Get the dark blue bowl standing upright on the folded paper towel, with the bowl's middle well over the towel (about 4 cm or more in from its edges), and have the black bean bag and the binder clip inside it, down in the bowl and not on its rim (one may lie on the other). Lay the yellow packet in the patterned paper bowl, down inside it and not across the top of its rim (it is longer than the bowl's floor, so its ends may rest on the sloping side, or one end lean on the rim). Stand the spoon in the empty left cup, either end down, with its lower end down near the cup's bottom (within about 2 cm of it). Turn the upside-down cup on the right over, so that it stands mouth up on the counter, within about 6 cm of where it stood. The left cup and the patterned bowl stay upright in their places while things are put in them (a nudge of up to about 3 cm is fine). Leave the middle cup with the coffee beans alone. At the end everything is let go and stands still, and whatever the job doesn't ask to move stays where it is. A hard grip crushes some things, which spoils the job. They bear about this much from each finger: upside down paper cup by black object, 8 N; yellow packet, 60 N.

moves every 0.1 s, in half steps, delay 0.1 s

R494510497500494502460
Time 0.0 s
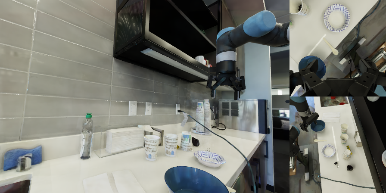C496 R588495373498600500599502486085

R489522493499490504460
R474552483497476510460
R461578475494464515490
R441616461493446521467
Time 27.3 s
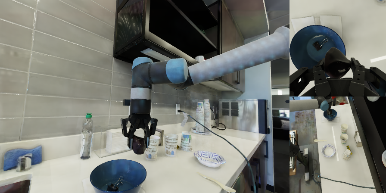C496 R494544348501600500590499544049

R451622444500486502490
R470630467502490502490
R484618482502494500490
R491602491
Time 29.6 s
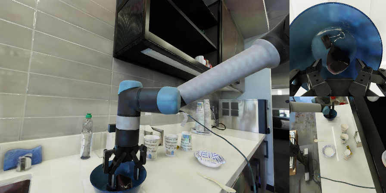C496 R489562341500600500587500549069

R562394516513498506471
R592406523515498508471
R633442530517498510471
R666474536517498510490
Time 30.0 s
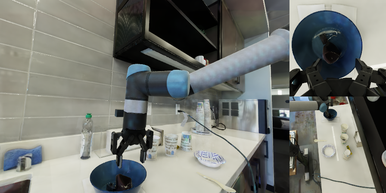C496 R496550343497600505587500550062

R690500541519498510478
R705518545519498510491
R713530546520498512500
R717534548522498511500
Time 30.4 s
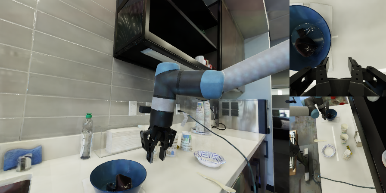C496 R519550348492599513586500551040

R719538547522498511500
R721538545522498511500
R717538544519498510500
R713538542519498510500
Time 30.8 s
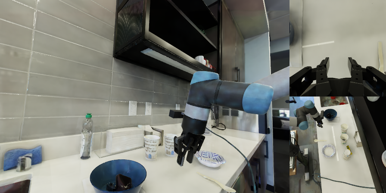C496 R546554354487597521586500551040

R690536537517498510500
R669534533515498508500
R632528526513498506500
R599522520511500505500
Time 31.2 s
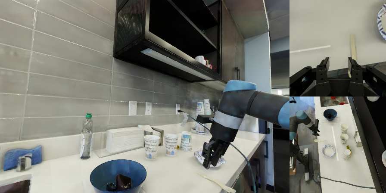C496 R569557359483594528585500552040

R564514512506500503500
R537510506
R520506502
R510504501
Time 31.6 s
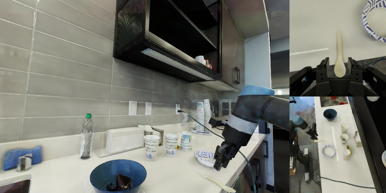C496 R576559361481593531585500552040

R506504499
hold
hold
hold
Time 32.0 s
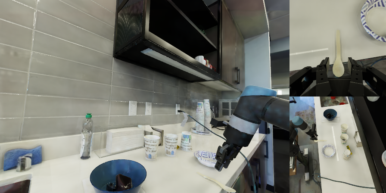C496 R577559361481593531585500552040

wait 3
R495498509
R490498517500496500500
R485498526
R482498534500494500500
R480496537500494500500
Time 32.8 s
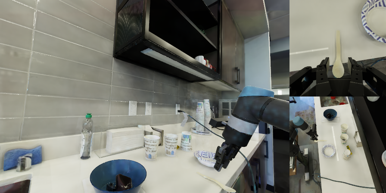C496 R576560363481594530585500553040

R479496539502494500500
R484496530
R489496522
R492496515
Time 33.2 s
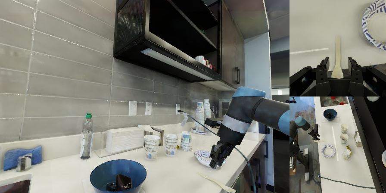C496 R574560366481594529584500555040

R495496509
R497496506
R497496504
R499496504
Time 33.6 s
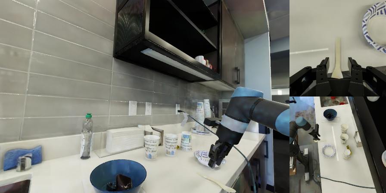C496 R573560367481593530583500555040

R498496502
hold
hold
hold
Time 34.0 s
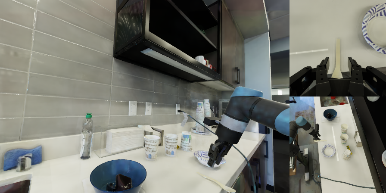C496 R573559367480593530583500555040

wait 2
R505506493
R508510487
R510526481
R511540478
R508558483
R503570492498502500500
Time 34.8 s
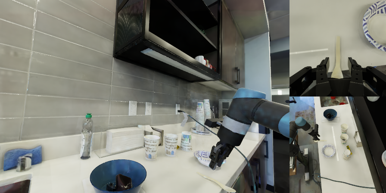C496 R574562366480593530583499555040

R498570498
R495566505
R495550505
R497536504
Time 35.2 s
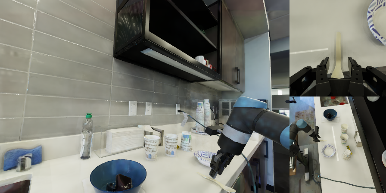C496 R574570366481593530584500555040

R498524502
R500516500
R500512498
R500508498
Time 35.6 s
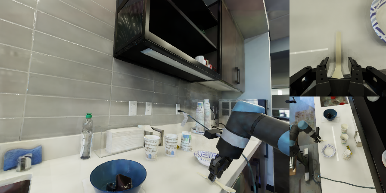C496 R573572366481593530584500555040

R500508498
R500506498
R500506498500500500460
R502506498500500500460
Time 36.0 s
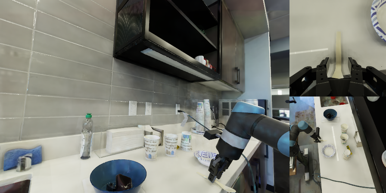C496 R573573366481593530584500555040

R502504498500500500460
R500504500
R500502500500500500467
R500500500500500500481
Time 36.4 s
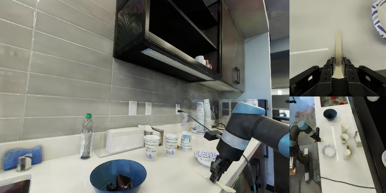C496 R573573366481593530584500555011

R500500500500500500488
R500500500500500500489
R500500500500500500489
R500490500
R498482500
R489462507492506501490
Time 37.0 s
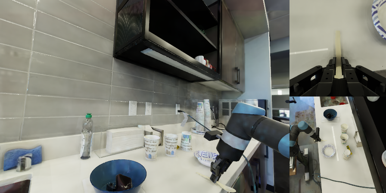C496 R573573366481593530584500555010

R478442517486512502490
R454414532472526501490
R433392547460536503490
R407374564444550505490
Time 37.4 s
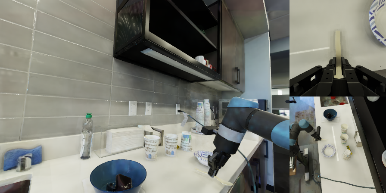C496 R570566369482595524587504549010

R387364576432562504490
R372358586422570506490
R360354594416576506490
R355354597412578507490
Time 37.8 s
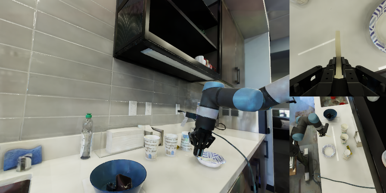C496 R557550378482598500596517522010

R353352599410580505490
R351358601410580505490
R350364603410582505490
R350392603410580505490
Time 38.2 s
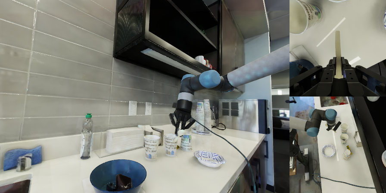C496 R539533390475592471596520482010

R350416605412580507490
R363466598422570506490
R376506590430564505490
R402554573446550505490
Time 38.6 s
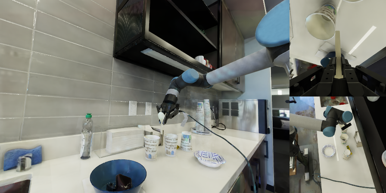C496 R521526402460578451584510447010

R424588556458538503490
R450608538472524501490
R471618524484514502490
R486608514490508501490
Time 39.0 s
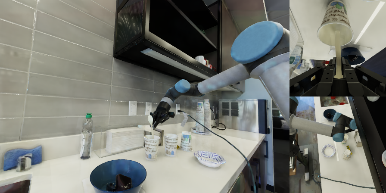C496 R512536408452569446576501435010

R493594507496504500490
R498568502
R500548502
R500528502500500500517
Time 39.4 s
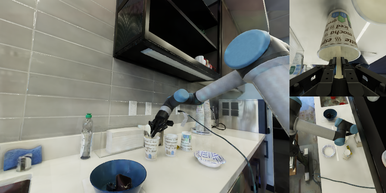C496 R512547409451568445575500433010

R500516502500500500517
R500508502498500500517
R500504500498500500517
R500500500500500500515
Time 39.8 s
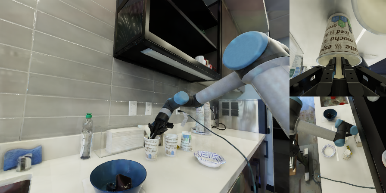C496 R512549409451568445575500433025

hold
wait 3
R504490503
R507484509
R521468522
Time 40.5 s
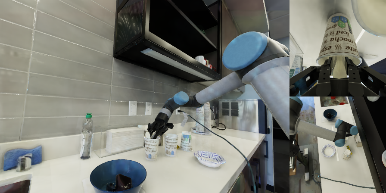C496 R512549409451568445575500433027

R530456533504500498500
R555446556511500493500
R576440573516498486500
R603448598528496478519
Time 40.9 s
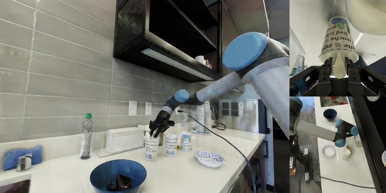C496 R516545413452570446575500433027

R623456616537496471519
R643468633546494464519
R655478644551494459519
R655496644555494455513
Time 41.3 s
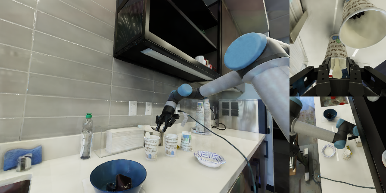C496 R531541427463582457576500435045

R650512641557494453500
R632542621559494452500
R612566605557494455500
R582586577551494459500
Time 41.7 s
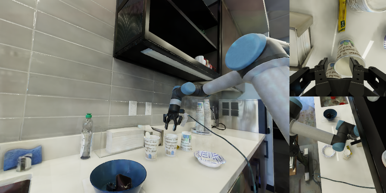C496 R548544443481596477578500438046

R557598553546496464500
R534588532537496471500
R518576516530498478500
R509552507518498486500
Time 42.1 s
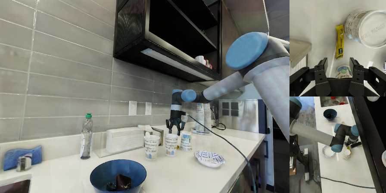C496 R555555450496600495579500439046

R502532502511498491500
R500518500505500495500
R500510500
R500506498
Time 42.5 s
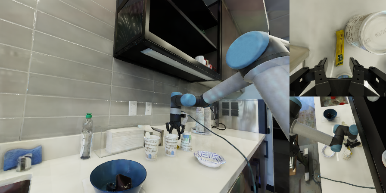C496 R555559450499600500580500439046

R500506498
R500504498
hold
hold
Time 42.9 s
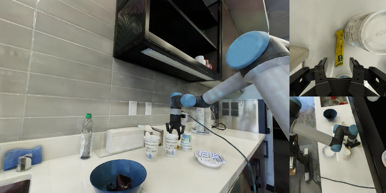C496 R555559450499600500579500439046

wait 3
R500508500
R500518500
R502542500500498500500
R504562498
R504576498
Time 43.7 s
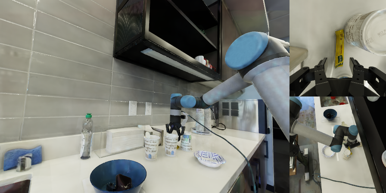C496 R555562450500600500580500439046

R506582497500496500500
R504568498
R504552500
R504534500
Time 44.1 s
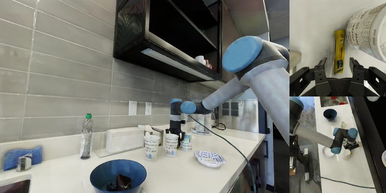C496 R556571449500600500580500440046

R502520502
R502510502
R502506502
R502504502500500500460
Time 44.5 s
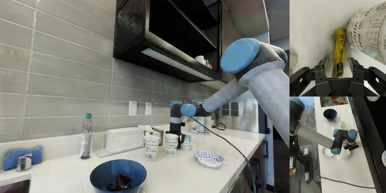C496 R556574449500600500581500441046

R502504502500500500460
R502502502500500500460
R502502502
R502502502500500500461
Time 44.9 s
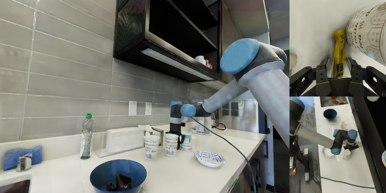C496 R556574449500600500581500441025

R502500500500500500475
R500500500500500500477
R500500500500500500477
R500500500500500500478
R500490500
R500482500
R500454500
R500426500502498500490
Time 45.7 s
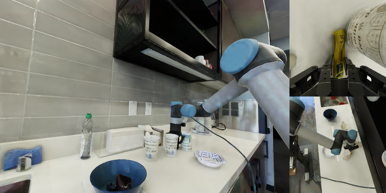C496 R556574449500600499581500441022

R500382502504496498490
R498348502506494497490
R498312502508490497490
R498288500508488497490
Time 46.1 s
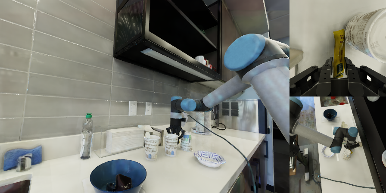C496 R556561450501600500582499442022

R503286494510486497490
R506292487510484497490
R520334467510484497490
R534376449510484497490
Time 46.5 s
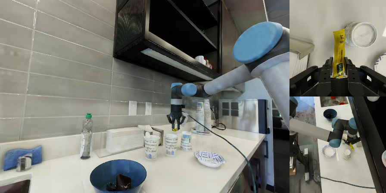C496 R557537449502600503585500447022

R555444421509484495490
R572500398509484495490
R588552378511486495490
R598588365511486495490
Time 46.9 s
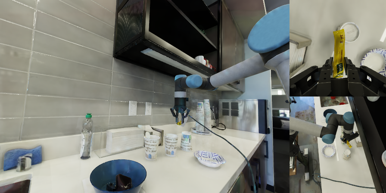C496 R564532440504600507588500453022

R603610356512486497490
R606624350510486497490
R603630354510486497490
R600632361510486497490
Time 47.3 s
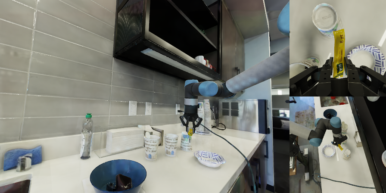C496 R576546423505599511591500458022

R586628381508488497490
R572622398508490497490
R551602427506492497490
R536586449504494498490
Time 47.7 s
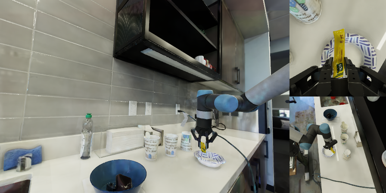C496 R586562409506599514593500462022

R520560469
R512540484
R505524493502500500515
R504514498502500500515
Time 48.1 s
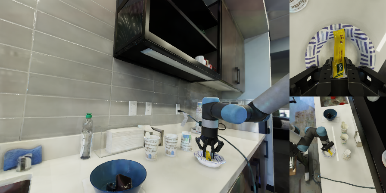C496 R589569405506599515593500464022

R502506500502500500515
R500502500500500500515
R500500500500500500515
hold
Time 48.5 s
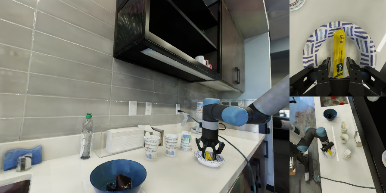C496 R589570405506599516593500464037

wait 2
R500490500
R500482502
R501466508507492505500
R500454516513486508500
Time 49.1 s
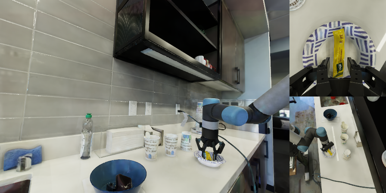C496 R589569405506599515593500464037

R502440530526470515500
R503430542537458520500
R505434560550442526500
R507440572560430533500
